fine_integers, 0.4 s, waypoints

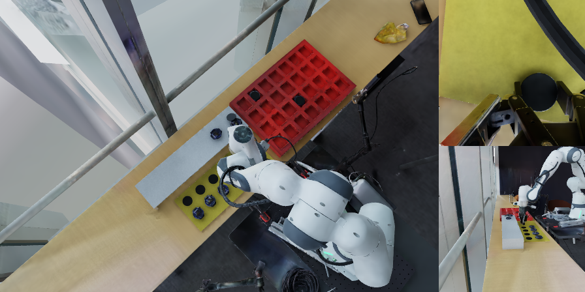R 549 51 23, 0 -1 -100, -27 96 -1, 44. Camera 341 362 1466, 20 -19 -96, -67 -74 1
54903,5108,2311,4284,-31076,119,4372

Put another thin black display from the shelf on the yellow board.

54998,5061,2285,4289,-31106,92,6607
